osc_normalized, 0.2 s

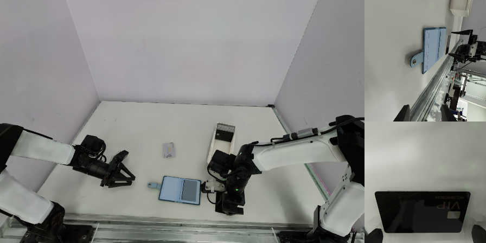R 137 -158 18, 1 2 -100, 99 -17 0, 93. L 179 211 65, -6 -88 -47, -3 -47 88, 33. Camera -183 19 664, 76 0 -65, 2 -100 2

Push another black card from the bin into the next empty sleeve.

[-0.004, -0.005, -0.004, 0.000, 0.000, 0.000, -1.00, 0.000, 0.000, 0.000, 0.000, 0.000, 0.000, 0.28]
